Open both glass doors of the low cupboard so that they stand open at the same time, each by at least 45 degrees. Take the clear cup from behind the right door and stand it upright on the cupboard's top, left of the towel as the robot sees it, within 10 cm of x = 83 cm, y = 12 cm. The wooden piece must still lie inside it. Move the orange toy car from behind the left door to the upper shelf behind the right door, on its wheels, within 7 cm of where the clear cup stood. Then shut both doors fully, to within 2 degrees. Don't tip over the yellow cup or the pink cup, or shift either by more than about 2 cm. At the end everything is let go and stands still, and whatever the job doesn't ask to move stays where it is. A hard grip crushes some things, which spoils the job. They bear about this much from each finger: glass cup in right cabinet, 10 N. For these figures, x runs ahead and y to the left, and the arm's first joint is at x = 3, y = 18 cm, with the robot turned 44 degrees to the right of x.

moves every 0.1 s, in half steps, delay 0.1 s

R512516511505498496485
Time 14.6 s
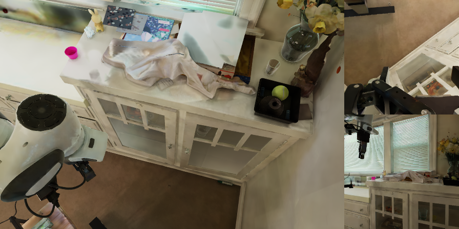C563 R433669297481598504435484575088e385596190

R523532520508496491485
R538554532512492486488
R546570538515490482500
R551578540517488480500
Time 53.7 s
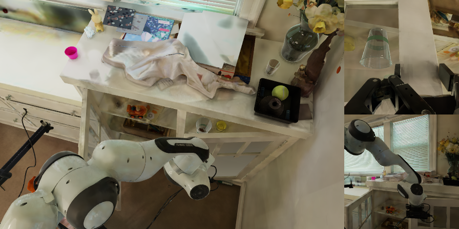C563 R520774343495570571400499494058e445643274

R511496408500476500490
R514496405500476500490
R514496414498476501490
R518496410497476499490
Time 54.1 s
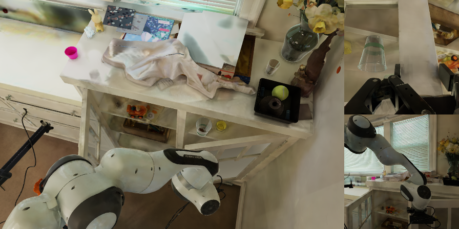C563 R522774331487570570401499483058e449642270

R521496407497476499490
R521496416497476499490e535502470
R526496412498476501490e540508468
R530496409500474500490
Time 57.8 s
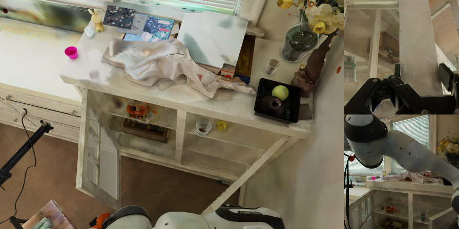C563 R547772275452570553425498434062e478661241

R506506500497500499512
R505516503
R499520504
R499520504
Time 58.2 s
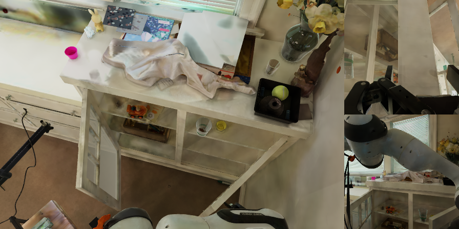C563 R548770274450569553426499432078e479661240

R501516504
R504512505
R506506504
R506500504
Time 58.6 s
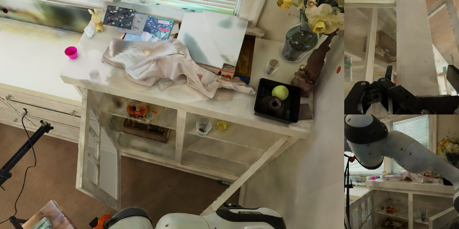C563 R547772274450570551427498432078e479662240

R505496503
R513488481502506499500
R522480464501508497500
R503474442503516497500
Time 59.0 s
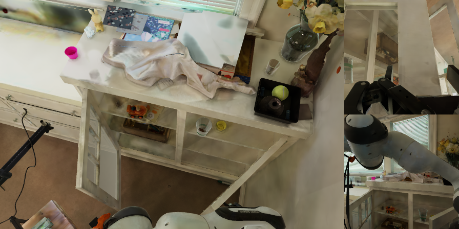C563 R548773273451571551426498433078e479662241

R479470429503522497500
R455466426506526498500
R432462431506526498500
R417460436506528498500e461370496
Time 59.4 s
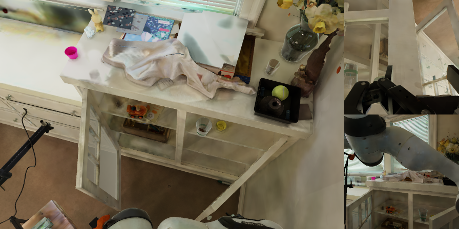C563 R548772263457572554420497440078e478657239

R406460444505528496500e456366493
R416462462507522496500
R403460485504528501500
R394462504501534504500
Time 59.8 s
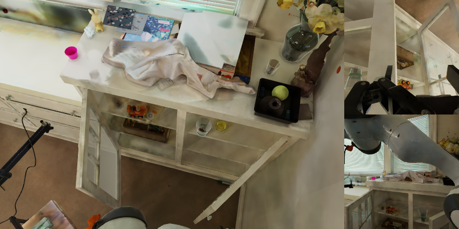C563 R540770252464573558413496451078e475645239

R409466517501530504500
R413468544496532508500e439402507
R424468564493536511500e438410509
R437468566493534511500
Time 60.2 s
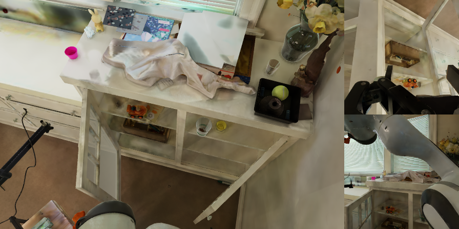C563 R529768254470573561407492464078e469635241

R438468576494534513500
R440470580492536515500
R446472574492534515500
R443474577492536515500
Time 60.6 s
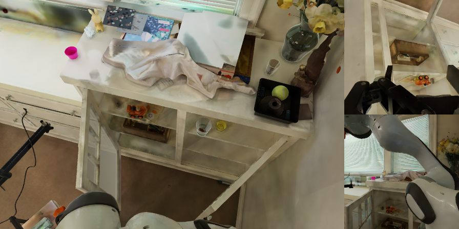C563 R522767264474575561404483479078e462628244

R444474581490536516500
R449474571492534513500
R451474577492536515500
R454476580491540518500
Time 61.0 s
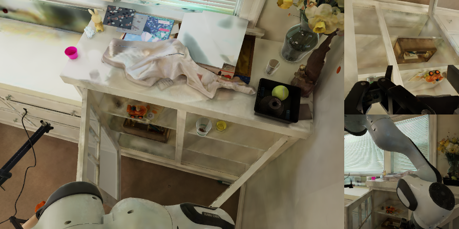C563 R516766276477577560403475496078e456623248

R462478565494534514500
R466480570492536515500
R472480576493540517500
R479482559496534514500
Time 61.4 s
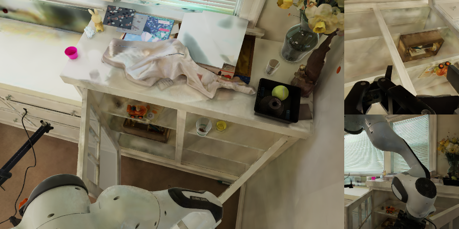C563 R512766287481578559407467514078e451621252

R483484566494536514500
R487486571493540517500
R496488581493546519500
R503490594494550521500
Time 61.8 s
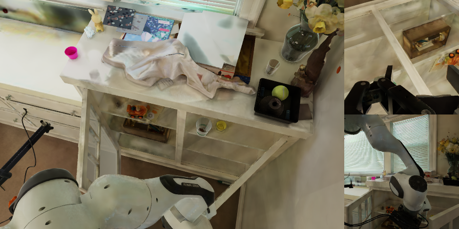C563 R510766297485580559414460533078e447620255

R512492597494552521500
R520498596492552521500
R528504594492552520500
R532512593492552520500e500532532
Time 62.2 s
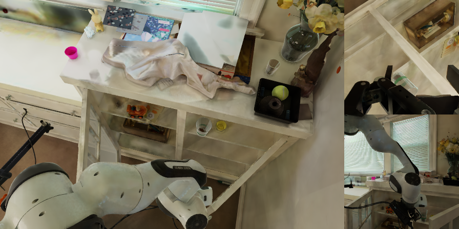C563 R510764311491581559430453554078e444621258

R534518592492552520500e503538535
R534520594492552521500
R538524593492550521500
R542526594492550521500
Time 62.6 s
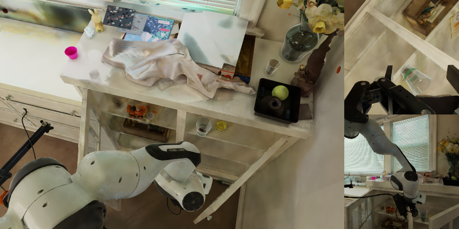C563 R514765325497582557452449572078e443625263

R533524569494536514500
R536530568494534513500
R541534569494534513500
R538530561494530513500
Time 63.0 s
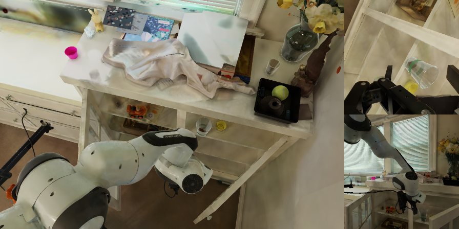C563 R518767336502583555474447581078e443631268

R543536568495530512500
R548540571495530512500
R553542573495530510500
R557546574495530510500
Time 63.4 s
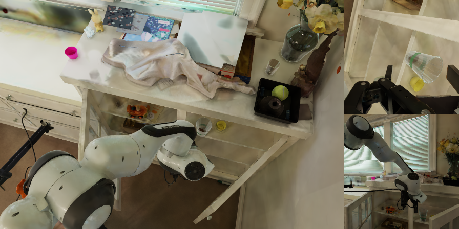C563 R524770346505584554491447584078e444639273

R556548570496528508500
R554546563496524508500
R547542554496520506500
R541534542497516503500
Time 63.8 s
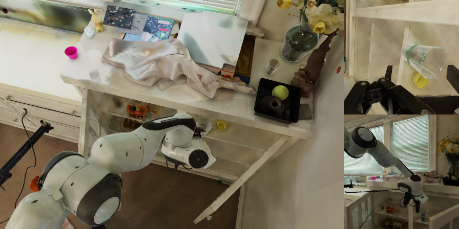C563 R530775356508585553507447584078e445650277

R532528534496512501500
R527524527496508501500
R524520522496508501500
R521518519496506501500
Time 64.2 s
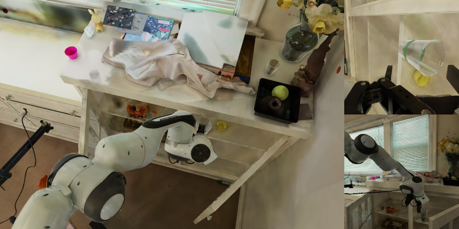C563 R534778361510585552515447584078e446658278

R518518517496504501500
R516518516496504501500
R513518515
R510516512496502501500
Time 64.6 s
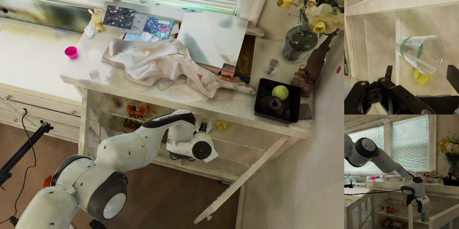C563 R536779363511585552519447583078e446662279

R506514506
R503510503
R502510499
R501508497
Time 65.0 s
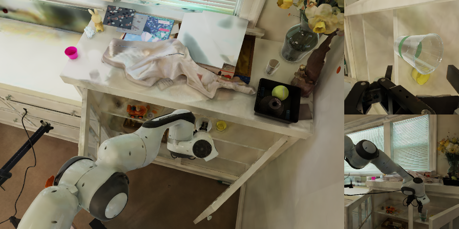C563 R537780365512585552520447582078e447665279

R499508498
R497506499
R496504499
hold
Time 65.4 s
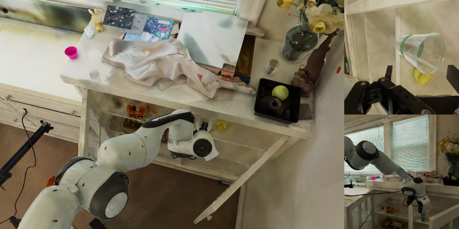C563 R538781365512586550519448583078e446666279

hold
hold
hold
R502514506500500500464
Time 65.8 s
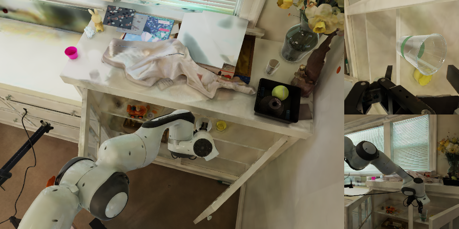C563 R537781365511586550519449584078e446667279

R504530513500500500464
R509546520500500500468
R512558525500500500478
R513548521500500500489
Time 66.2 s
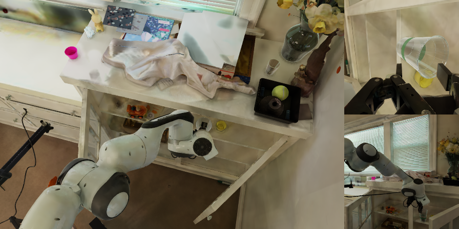C563 R537784366511586550519449584049e447670279

R516544522
R517536522
R517526520
R516524518
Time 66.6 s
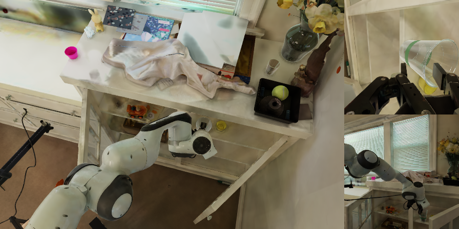C563 R537791369511587548519450585043e447679278

R516522516
R516520516
R513516515
R512516513
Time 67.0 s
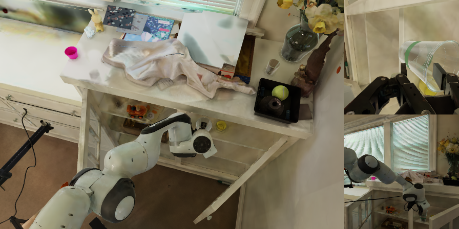C563 R538794370511587549519450585043e448685277

R512516513
R512516511
R513512508
R512508505
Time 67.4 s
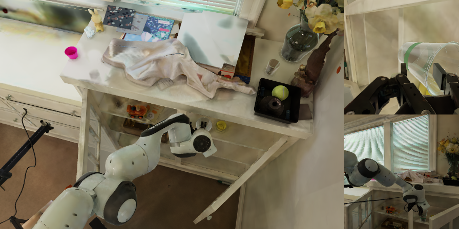C563 R538797372511587549519450585043e449690275

R511502503
R511498501
R511496501
R508496499
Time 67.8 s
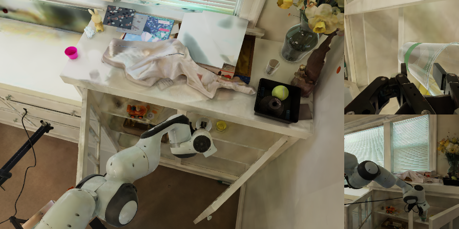C563 R539798373511587549519450584043e450693274

R508498499
R506500498
hold
hold
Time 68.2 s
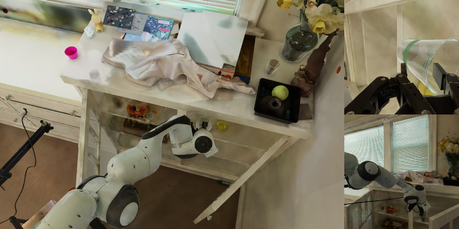C563 R540797373511586550519449584043e450693274

R496502501
R497500503
hold
hold
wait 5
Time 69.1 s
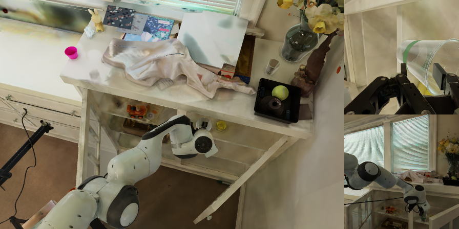C563 R540797373511586550519449584043e450694273

hold
R499500498500500500470
R499500498500500500470
R499500498500500500474
R501500497499500498484
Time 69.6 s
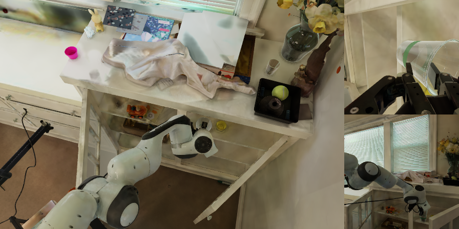C563 R540797373511586550519449584024e450694273

R501500497499500498494
hold
hold
hold
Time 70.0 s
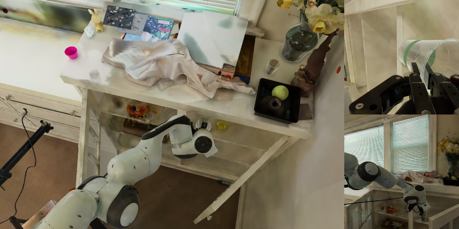C563 R540797373511586550519449584013e450694273

hold
hold
hold
hold
hold
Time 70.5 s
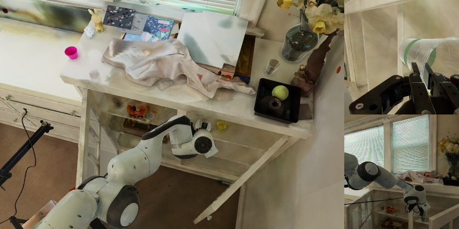C563 R540798373511586550519449584013e450694273

hold
R499496504504500501500
R501496508508500499500
R503496510510500499500
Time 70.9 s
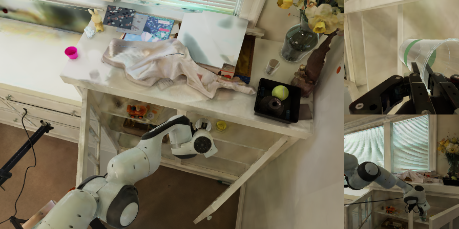C563 R540798373512586550519449584013e450694274

R504494511513502500500
R506494511515502500500
R507494510517502501500
R509494508513502500500
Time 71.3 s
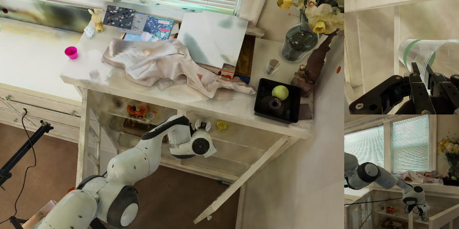C563 R539798374513584553517445582013e450694274

R508494506509502501500
R508492506507502502500
R507488508507502502500
R507482508507502502500
R509474508507502502500
R508466504505502503500
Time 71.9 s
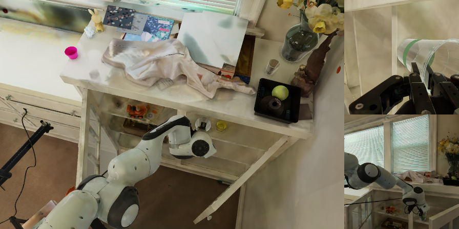C563 R539798375513583555517444581013e450694273

R506460498503502503500
R503458489497502505500e506432513
R497456484494502506500e503424516
R497466484494502506500
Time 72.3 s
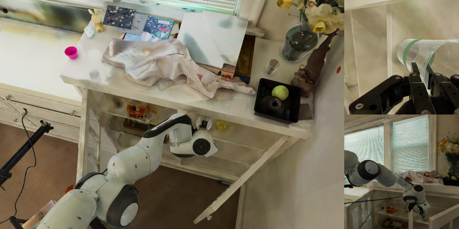C563 R540793375513583555517444581013e450690275

R500476485496502506500
R501488485497504505500
R502496487
R505500488
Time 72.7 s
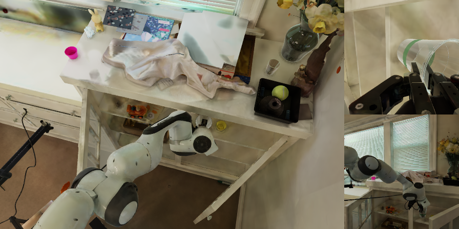C563 R539790375512584554517445582013e450684276

R505498490
R508494493
R507494496
R506494498
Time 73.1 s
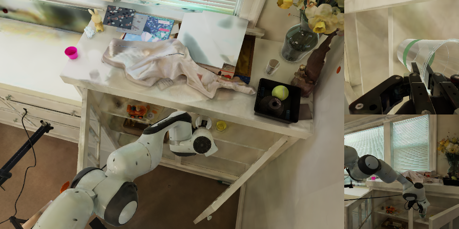C563 R539790374512584553518446582013e450683276

R506496498
R503500497
hold
hold
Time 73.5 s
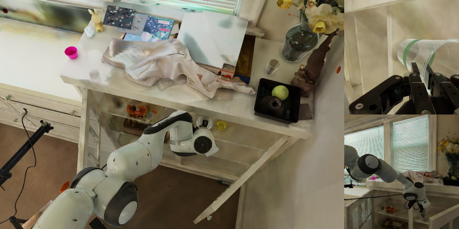C563 R540789373512584553519446582013e450683276

hold
hold
hold
hold
